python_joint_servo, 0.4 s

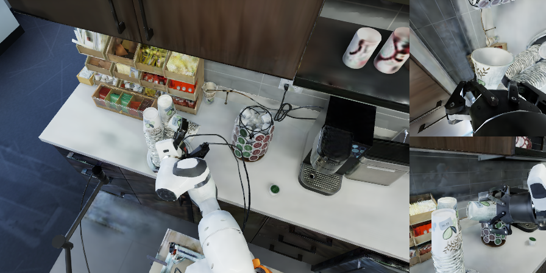R joints 38 -36 1 -147 -99 158 39, 425 328 388, 91 28 -29, -37 30 -88, 71. Camera -126 11 1337, 49 19 -85, 36 -93 0
arm.servo_j([0.671, -0.628, 0.022, -2.560, -1.729, 2.764, 0.686])
arm.gripper.move(0.071)

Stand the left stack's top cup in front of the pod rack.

arm.servo_j([0.608, -0.592, 0.008, -2.629, -1.713, 2.766, 0.453])
